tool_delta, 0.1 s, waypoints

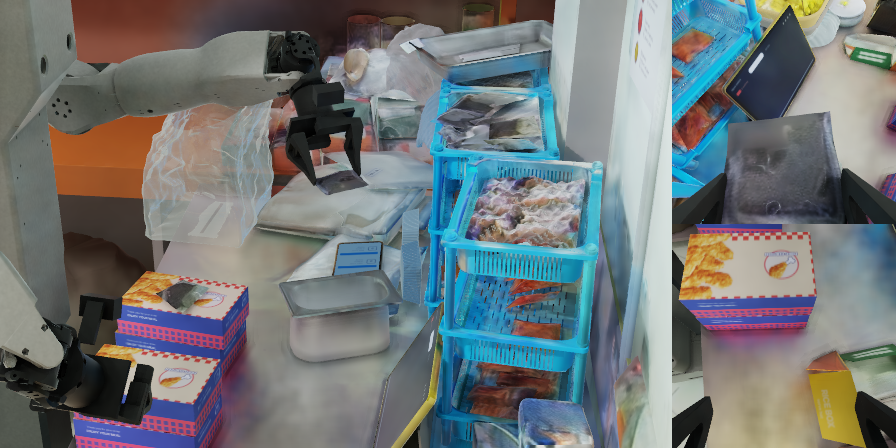R -268 737 1033, 18 72 67, 97 0 -25, 90. L -1 636 1474, 28 63 -72, -95 5 -32, 69. Camera 938, 0 44 90, 100 0 0

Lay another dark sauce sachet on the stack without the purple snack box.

R502499501501499499500 L499541523489500508496
